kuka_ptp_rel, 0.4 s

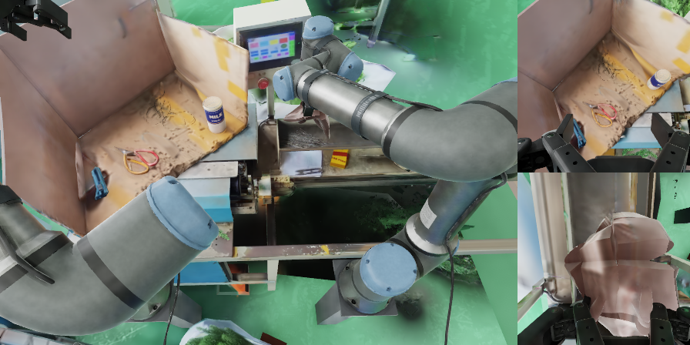R joints -62 -100 -100 -70 90 118, 539 -189 110, 0 0 -100, -100 2 0, 50. L joints -46 -66 -78 -105 69 40, 390 396 511, 48 -3 -87, -1 -100 2, 87. Camera -175 -26 860, 53 0 -85, -2 -100 -2

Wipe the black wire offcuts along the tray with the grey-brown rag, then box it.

R: PTP_REL {A1 -5.66, A2 -1.24, A3 -1.75, A4 3.01, A5 0.01, A6 -5.70}
R: GRIP(10.9)
L: GRIP(87.6)
